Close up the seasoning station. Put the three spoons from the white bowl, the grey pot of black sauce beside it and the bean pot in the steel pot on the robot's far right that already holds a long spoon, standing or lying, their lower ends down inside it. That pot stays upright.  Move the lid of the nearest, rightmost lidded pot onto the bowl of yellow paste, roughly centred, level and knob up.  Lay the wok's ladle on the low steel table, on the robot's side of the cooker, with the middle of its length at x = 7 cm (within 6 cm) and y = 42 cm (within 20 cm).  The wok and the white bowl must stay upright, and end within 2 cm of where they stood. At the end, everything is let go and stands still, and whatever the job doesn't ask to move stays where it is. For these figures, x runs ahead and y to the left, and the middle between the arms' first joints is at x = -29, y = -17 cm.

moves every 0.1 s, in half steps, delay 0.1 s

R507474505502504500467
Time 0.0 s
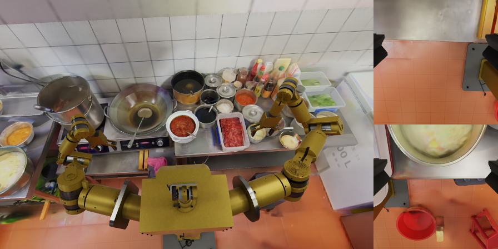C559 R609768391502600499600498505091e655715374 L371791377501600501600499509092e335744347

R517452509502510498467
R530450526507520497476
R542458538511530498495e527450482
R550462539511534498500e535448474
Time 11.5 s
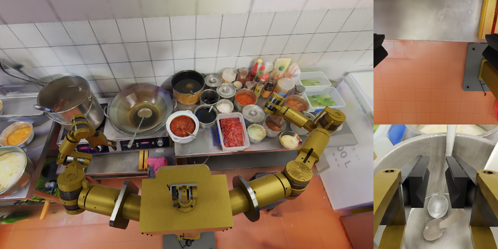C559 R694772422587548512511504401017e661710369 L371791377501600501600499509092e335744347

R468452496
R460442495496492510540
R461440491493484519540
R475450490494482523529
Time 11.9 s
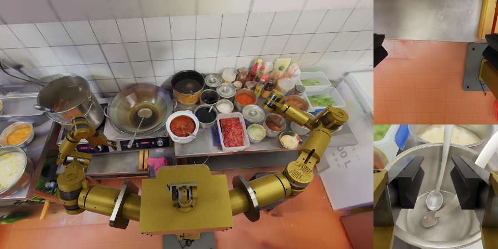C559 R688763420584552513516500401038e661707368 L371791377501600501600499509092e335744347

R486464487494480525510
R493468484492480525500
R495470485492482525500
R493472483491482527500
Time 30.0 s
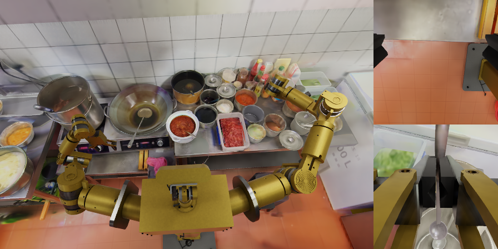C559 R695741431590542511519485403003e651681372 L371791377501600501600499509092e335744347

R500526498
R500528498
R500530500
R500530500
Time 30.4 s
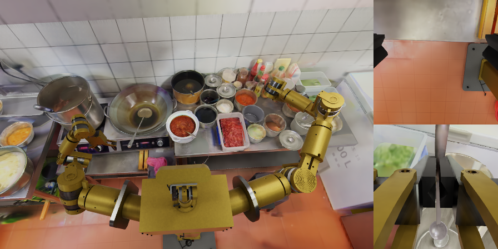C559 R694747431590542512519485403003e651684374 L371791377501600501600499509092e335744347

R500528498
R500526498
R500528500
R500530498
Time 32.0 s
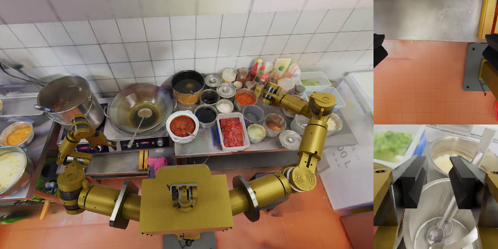C559 R693755430590542510519484403025e649688375 L371791377501600501600499509092e335744347

R441422500500498522521
R443424500503500531514
R447432503502500537500
R471460503502500523500
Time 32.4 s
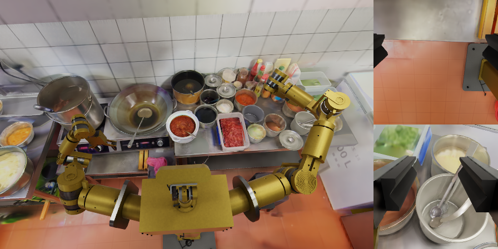C559 R680741429581558511523486404044e649678372 L371791377501600501600499509092e335744347

R493484503503502507500
hold
hold
hold
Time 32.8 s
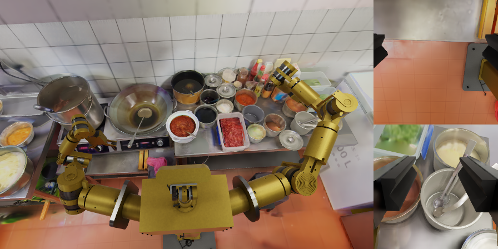C559 R678737430577563511523489403044e650675371 L371791377501600501600499509092e335744347

hold
R486504508498496502500e498500502
R449514524493484507500e482500511
R395526541483468513500e464500522
R342538554476454520500e443500533
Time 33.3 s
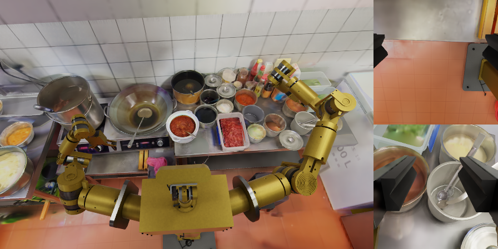C559 R670739433573566514532485406044e647675372 L371791377501600501600499509092e335744347

R291548557469442525500e424504539
R247556543465430528500e410508541
R210560520464420532500e402514540
R183558489463414536500e394520536
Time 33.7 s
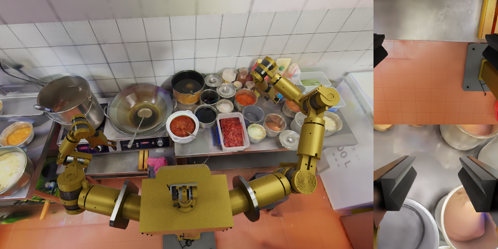C559 R623750443548584526575476438044e631676380 L371791377501600501600499509092e335744347

R174550451463412538500e389526529
R174536414465410539500e386530523
R194522383467416539500e390532515
R221506366471422540500e397532506
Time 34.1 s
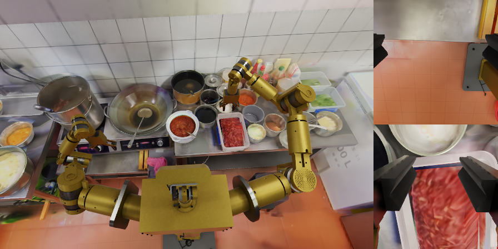C559 R555758430505598519600494504044e609681385 L371791377501600501600499509092e335744347

R264490363475430538500e413530501
R317482376480446533500e429526498
R369480402486462524500e446520495
R428486439491476515500e466512496
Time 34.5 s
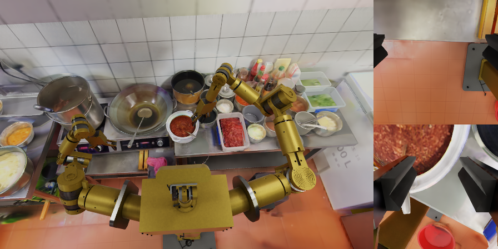C559 R509756404475597498585523548044e593687386 L371791377501600501600499509092e335744347

R474494475497492506500e488504498
R496500497
hold
hold
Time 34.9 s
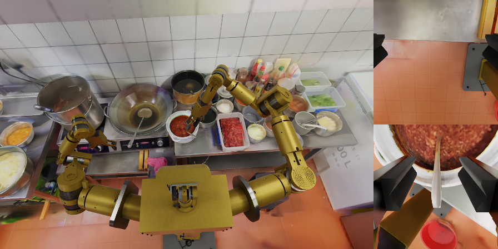C559 R503754399471595493580528553044e589688385 L371791377501600501600499509092e335744347

hold
R496510499498502500482
R492522499498502500482
R492526497500502500488
R492528497500504500500
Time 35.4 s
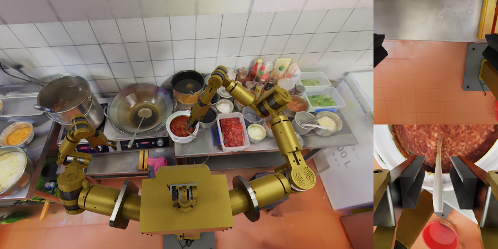C559 R501757399471595493580529552026e589689386 L371791377501600501600499509092e335744347

R494526499
R494526497
R492528497498502500500
R492526499
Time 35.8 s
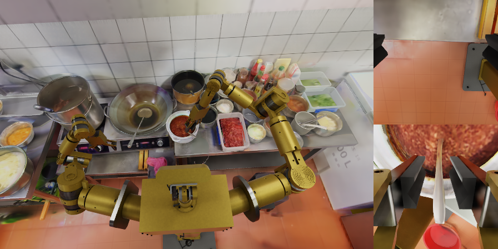C559 R500762398470595493581529551026e589692386 L371791377501600501600499509092e335744347

R492526497
R492528497
R494526497
R498514498500502498474
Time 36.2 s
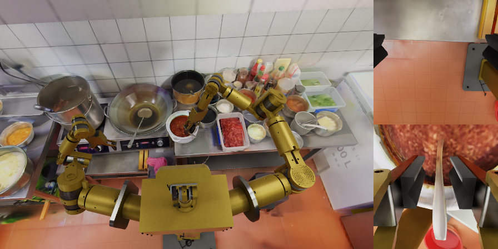C559 R498767398470595493582529550026e588695386 L371791377501600501600499509092e335744347

R500504498500502498474
R498500500500500500485
R500500500500500500493
R500500500500500500493
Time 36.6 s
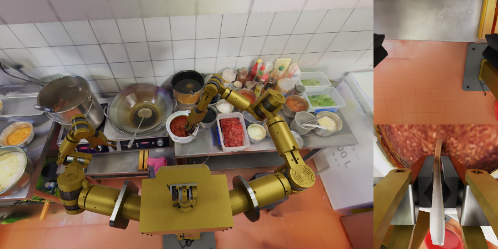C559 R498769398471595493582529549007e587695386 L371791377501600501600499509092e335744347

R500500500500500500493
R502470500
R504440501500498500493
R526432501502482502493
R549436498502468502493
R562444503500466500493
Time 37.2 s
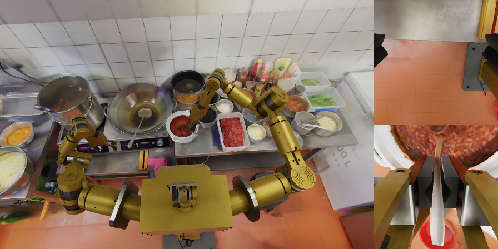C559 R502758397472596490576528558007e588690386 L371791377501600501600499509092e335744347

R562448503500466500493
R562450503500466500493
R565452501500466500493
R563452501500466502493
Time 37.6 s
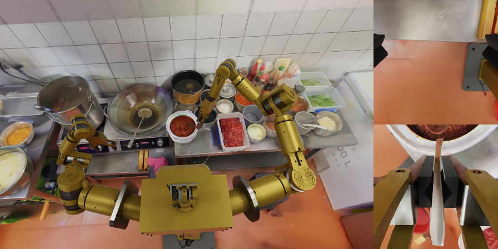C559 R516748396476596483557528577007e593685385 L371791377501600501600499509092e335744347

R563452501500466500493
R534470502500482500493
R504490503
hold
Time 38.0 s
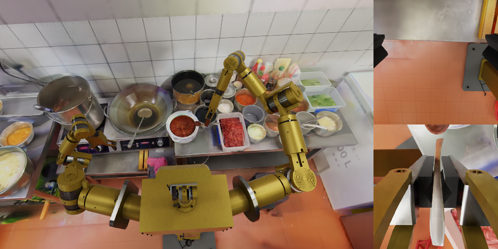C559 R526740396479595479542528586007e596680385 L371791377501600501600499509092e335744347

hold
R520504514505500497493e512498500
R574514554514500488493e538492501
R647524597527500476493e573482499
R720524624533500465493e605476494
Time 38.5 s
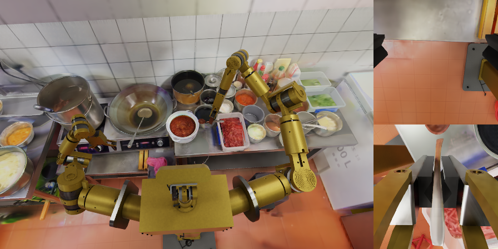C559 R537743404486598486542519589007e602679384 L371791377501600501600499509092e335744347

R784514627532498455493e629476484
R837504606527500448493e646478469
R702498550513504470493e591488477
R714494521506504467494e589492469
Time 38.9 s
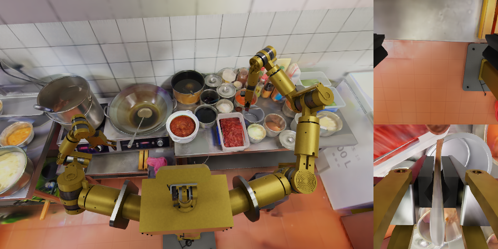C559 R593746428518598507540486590007e626674381 L371791377501600501600499509092e335744347

R812492506501498449494e625496449
R704494493499504471494e588500463
R686496468494506475494e581506457
R744496441487500461494e600512440
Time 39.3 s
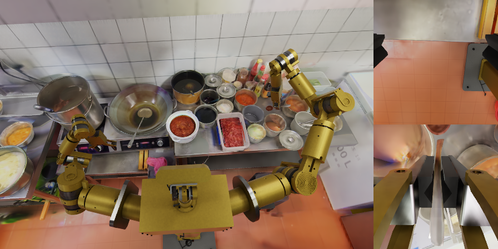C559 R641745428543590508535476591007e645674373 L371791377501600501600499509092e335744347

R733502419482502464494e599518434
R670506424484502477494e574518446
R596506452488502488494e542512467
R534504480497502495494e514506488
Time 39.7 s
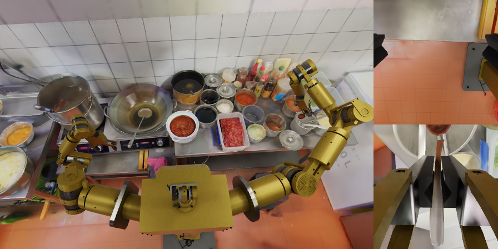C559 R682745415562578498529479593007e661677362 L371791377501600501600499509092e335744347

R505500495
hold
hold
hold
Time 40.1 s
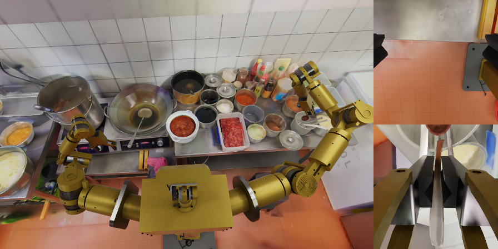C559 R685745413564577498529479593007e663677361 L371791377501600501600499509092e335744347

hold
hold
R500512500
R500524500
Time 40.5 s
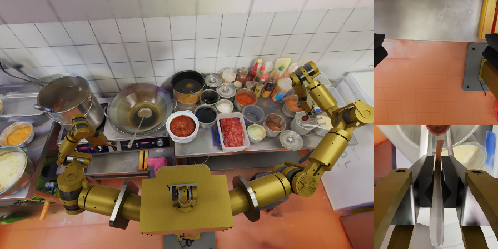C559 R685745413563577498529479593007e663678361 L371791377501600501600499509092e335744347

R500530498
R502530498
R502524498
R500524498
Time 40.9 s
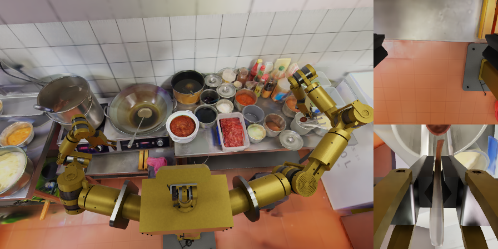C559 R685751414563577498529479593007e664680361 L371791377501600501600499509092e335744347

R500528500
R500530498498500502494
R500530498
R500530498
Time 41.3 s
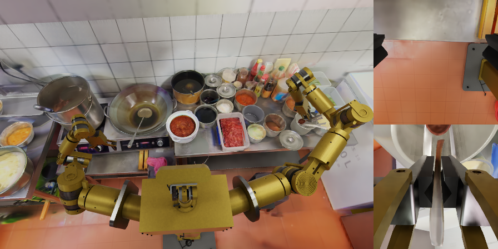C559 R685756414563578498529479593007e664682361 L371791377501600501600499509092e335744347

R500530498
R502528498
R502518498
R500518498
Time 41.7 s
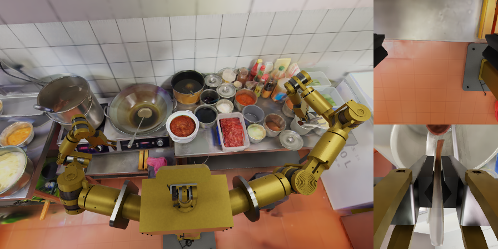C559 R685762414563578498529479593007e665684362 L371791377501600501600499509092e335744347

R500524498
R500528498
R500530498
R500518498
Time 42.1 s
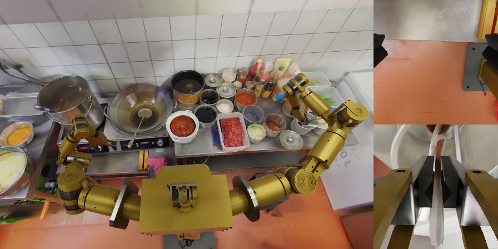C559 R685767414563578498529479593007e665685362 L371791377501600501600499509092e335744347

R500506498498500500514
R500502498500500500514
R500500498500500500512
hold
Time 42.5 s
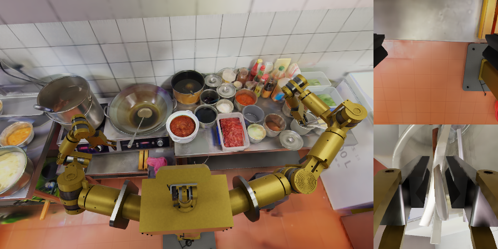C559 R685769414563578497529480593018e665686363 L371791377501600501600499509092e335744347

hold
hold
hold
R492478501
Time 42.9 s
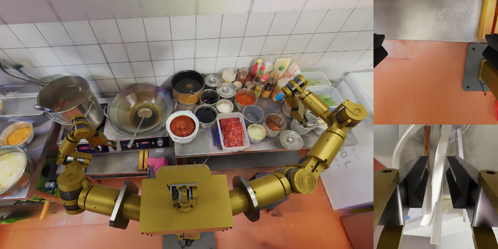C559 R685769414563578497529480593019e665686363 L371791377501600501600499509092e335744347

R484458501
R473438505501500504527
R466426506501500506527
R460432505501500516517
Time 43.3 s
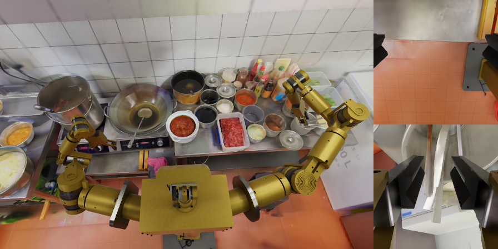C559 R681759413562579496530482594035e663683363 L371791377501600501600499509092e335744347

R457442503501500527500
R461446503501502529500
R463450502501500529500
R477472502501500516500
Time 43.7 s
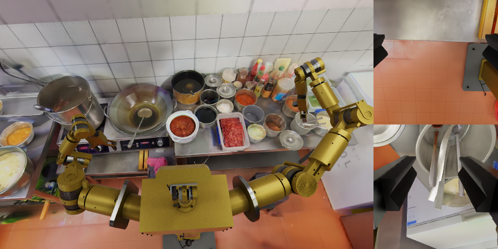C559 R673747413547588495532488594045e662677361 L371791377501600501600499509092e335744347

R495490503
hold
hold
hold
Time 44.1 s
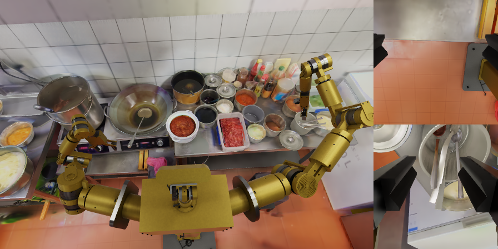C559 R671745413542591496533489594045e662676361 L371791377501600501600499509092e336744348

L520486512498502500460
L539472523496504501460
L557458536496506501460e534444559
L572448543494506499479e538428563
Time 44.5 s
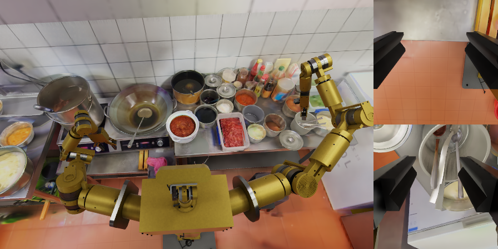C559 R671745413542591496533489594045e662676361 L376787380501600499600500507054e340740353

L565444546496506501500
L571444549496506501500
L575446546494508499500e558422551
L576444544494508499500e553414544
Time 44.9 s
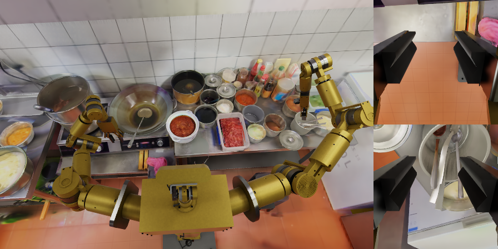C559 R671745413542591496533489594045e662676361 L391777389500600493600500502041e352727366

L565444546495506503500
L571444545494506501500
L576444544494506499500
L574446541494506501500e584412519
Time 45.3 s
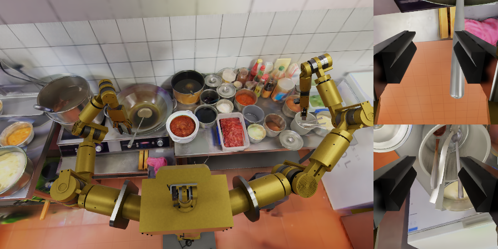C559 R671745413542591496533489594045e662676361 L405766398499599488600500497041e365712374

L543468524e547442508
L506488509
L502498500
hold
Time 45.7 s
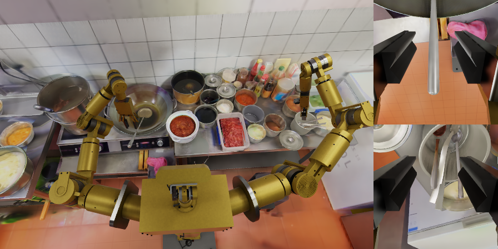C559 R671745413542591496533489594045e662676361 L413760402499599486600500495041e375702376

hold
L504526525504498499500e498514500
L508588581515498497500e496546499
L498632615522498500500e494568497
L487612587518500503500e495558495
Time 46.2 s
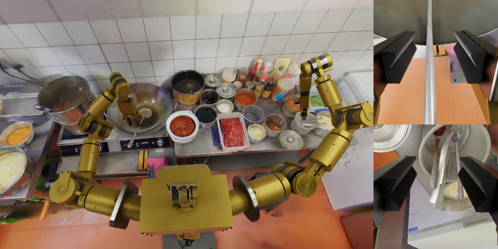C559 R671745413542591496533489594045e662676361 L414771415501600495600499495041e375706376

L489552530e496528497
L496514501
hold
hold
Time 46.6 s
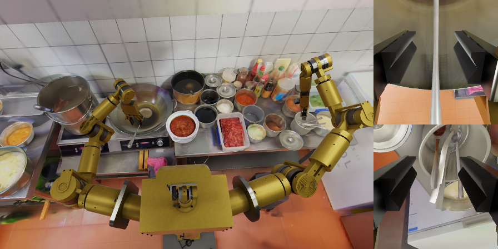C559 R671745413542591496533489594045e662676361 L413782422499600500600501495041e374713375

hold
L502512500
L502524500
L500518498
L498518498
L500524500
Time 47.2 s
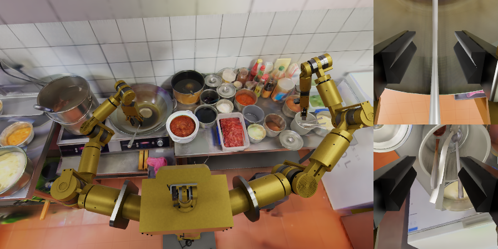C559 R671745413542591496533489594045e662676361 L413785422500600500600500495041e374715375

L500530500498502500500
L500520498
L498518498
L500524500
